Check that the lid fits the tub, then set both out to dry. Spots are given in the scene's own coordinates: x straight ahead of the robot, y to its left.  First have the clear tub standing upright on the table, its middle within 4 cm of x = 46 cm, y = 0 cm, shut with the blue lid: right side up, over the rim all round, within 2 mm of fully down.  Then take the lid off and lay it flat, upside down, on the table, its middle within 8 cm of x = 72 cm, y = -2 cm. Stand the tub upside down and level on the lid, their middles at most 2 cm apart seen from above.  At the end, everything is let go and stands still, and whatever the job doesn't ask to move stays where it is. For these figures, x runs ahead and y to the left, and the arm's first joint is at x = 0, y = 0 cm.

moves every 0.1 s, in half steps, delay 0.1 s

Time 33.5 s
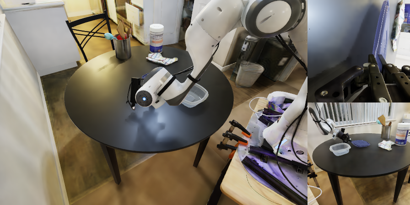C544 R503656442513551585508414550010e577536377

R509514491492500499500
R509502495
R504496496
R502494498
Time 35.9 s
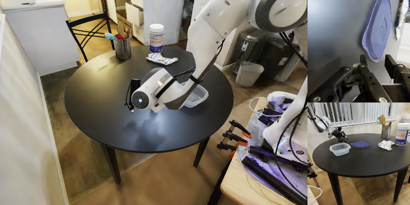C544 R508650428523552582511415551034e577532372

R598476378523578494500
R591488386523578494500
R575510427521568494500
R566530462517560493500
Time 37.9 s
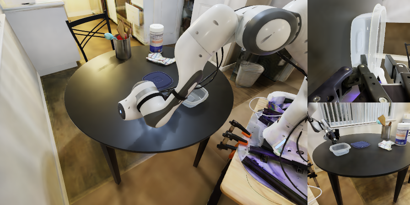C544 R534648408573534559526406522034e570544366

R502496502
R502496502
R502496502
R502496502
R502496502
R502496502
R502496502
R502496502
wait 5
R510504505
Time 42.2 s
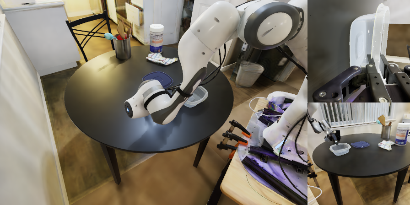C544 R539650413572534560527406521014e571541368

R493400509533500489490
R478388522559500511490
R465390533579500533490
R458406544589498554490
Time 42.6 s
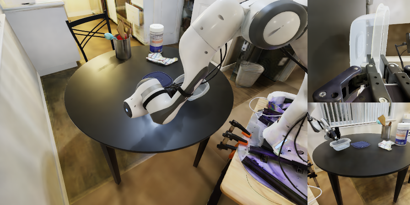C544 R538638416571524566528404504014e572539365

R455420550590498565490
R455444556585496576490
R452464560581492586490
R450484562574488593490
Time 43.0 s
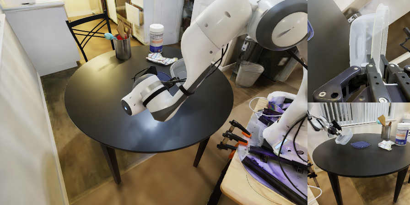C544 R531627424563515576559427466014e573536361

R450492562569484597490
R452494562567482599490
R452494560567482599490
R453496556567482601490
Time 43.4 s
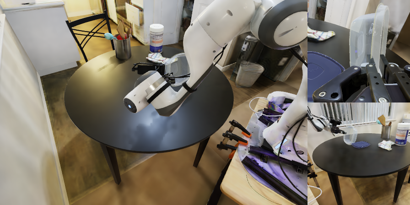C544 R523625434550514586586479453014e574534360

R451498554565482600490
R453508550559484604490
R454520546554486607490
R456534542546488611490
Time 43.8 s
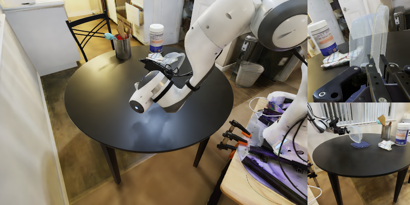C544 R517624443537508593584539463014e574534359

R458542538542488614490
R459546536540488616490
R461546535538488616490
R463544531535490606490
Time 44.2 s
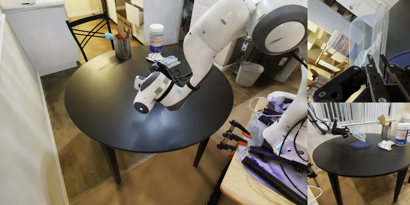C544 R512629449527508596547586480014e572536360

R463544529531490595490
R470546519524492564490
R473550512516494540490
R473540506510496521490
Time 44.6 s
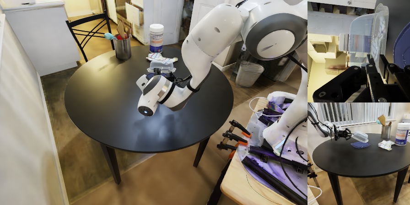C544 R510634452521506598506600493014e571540360

R474526504507496511490
R473516506505498507490
R475510506506498503490
R477508506
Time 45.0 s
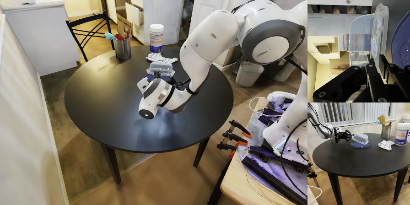C544 R510637452520505598500600495014e569542360

R480510504
R484510505
R488508503
R494502501
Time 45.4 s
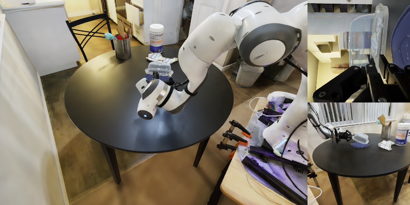C544 R507639453519504598500600496014e569544361

hold
R502494498
R504492498
R506494499
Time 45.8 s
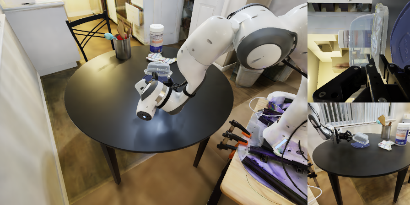C544 R506639453519503598500600497014e568546361

R504496496
R504498496
R504498496
R504498498
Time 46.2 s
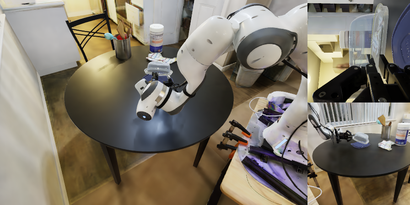C544 R507639453519503598500600497014e568546360

R504500498
R504500498
R504500498
R504500498
R504500498
R504500498
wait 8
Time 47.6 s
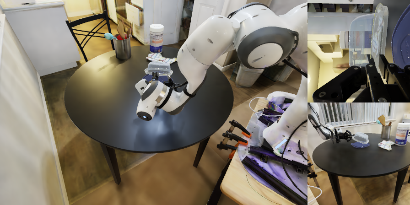C544 R507638453519503598500600497014e568546360

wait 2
R498512504
R495522506
R493534505498500502490
R491546507496500502490
R490554503486500505490
R486556501477500506490
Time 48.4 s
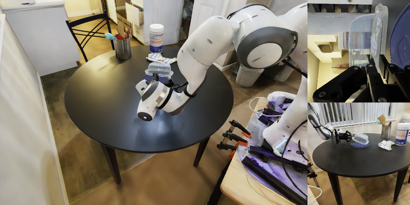C544 R508641453519504598500600496014e568546361

R484552499469502507490
R486548497465502509490
R487550493459502508490
R489554491455502508490
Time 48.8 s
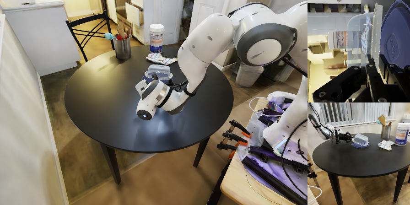C544 R506645452519514597497599486013e569545363

R495552491455500506490
R499550490457500506490
R501550490457500506490
R501550488455500506490
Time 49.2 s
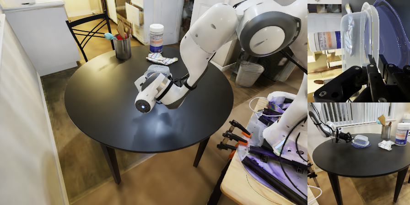C544 R505650451518531593492595469011e571541367

R501546490459498504490
R501540492466498503490
R503530492476498502490
R503524492484498501490
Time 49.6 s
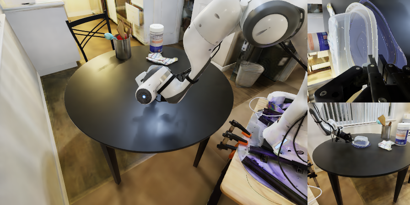C544 R505654450517546587490589455010e574537371

R501520492488500499491
R501518494490500497491
R501518494490500497491
R500518496492500497491
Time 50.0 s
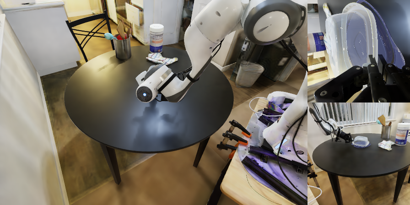C544 R505654450517549586489587452009e575536372

R500516498492500499491
R500512502
R500508502
R500504504
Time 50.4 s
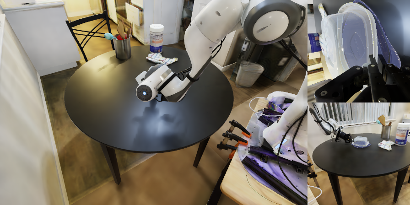C544 R505656449517552584490586449009e575536372

hold
hold
hold
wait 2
R498500502502500500514
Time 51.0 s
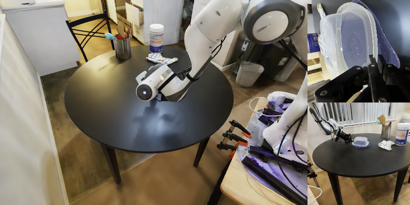C544 R505656449517552584490585449008e575536373

R498500502502500500507
R498500502502500500506
hold
hold
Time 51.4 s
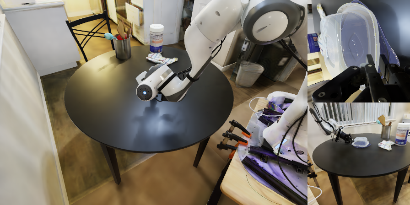C544 R505657449517552584490585449015e575536373

R496498502
R496498502
R496498502
R496498500
R496498500
R496498500
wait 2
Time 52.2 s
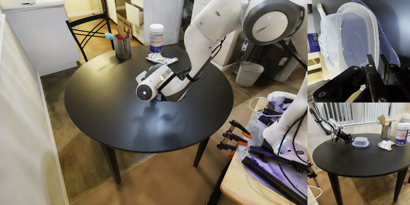C544 R505657449517552584490585449015e575537372

R497498488
R496498476
R494492461502500500540
R494488451502502500540
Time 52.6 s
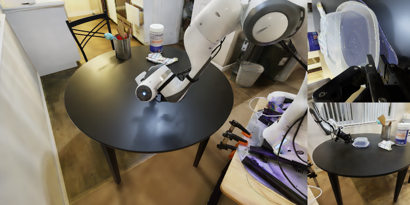C544 R504657448516552584490585449016e575537371

R498468440502502500540
R498448432500504498540
R500420418498504500540
R502396410498504498540
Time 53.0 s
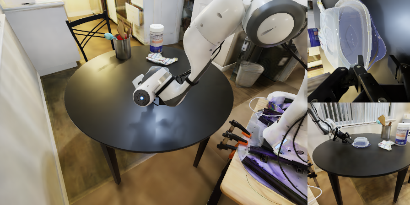C544 R501655441515551585490586450044e574536368

R509400421498504496536
R518414433499502494527
R528444460499502494519
R532468479499502494510
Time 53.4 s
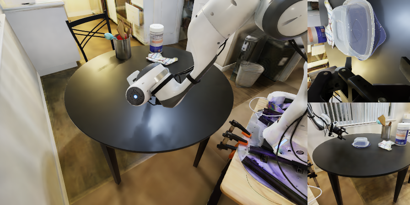C544 R496642429515551585488586450082e577530363

R535484491499502494500
R533490495497502494500
R531488495497502494500
R529486495498502496500
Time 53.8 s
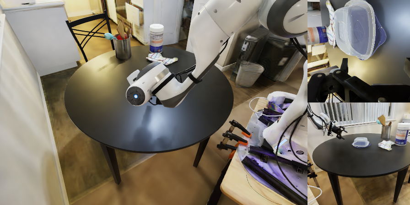C544 R497641428515551585489586450088e578528362

R522486496
R516488495
R509494495
R504498498
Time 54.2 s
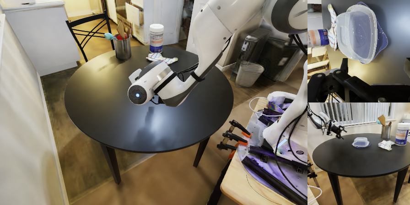C544 R500639428516551584490586450088e579526362

hold
R498504500
R496504502
R496504502
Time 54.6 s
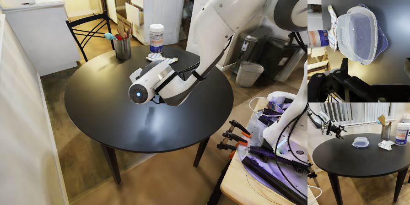C544 R501639427517551584490586450088e580525363

R496504502
R496504502
R496504502
R496504502
R496504502
R496504502
R496502502
R496502502
R494502501
R494500501
R494500501
R496500502
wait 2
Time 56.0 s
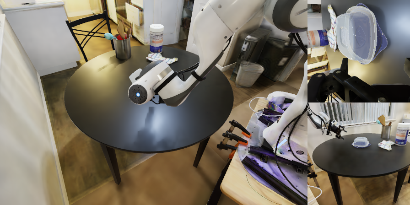C544 R501639427517551584490586450088e580526363

hold
hold
hold
hold
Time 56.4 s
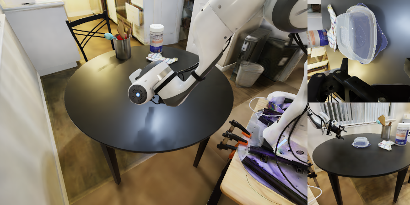C544 R501639427517551584490586450088e580526363

hold
hold
hold
hold
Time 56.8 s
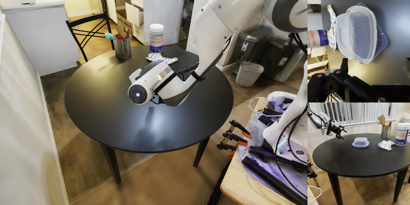C544 R501639427517551584490586450088e580526363

hold
hold
hold
hold
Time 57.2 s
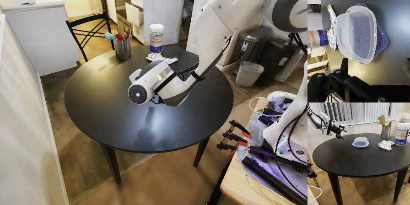C544 R501639427517551584490586450088e580526363

done
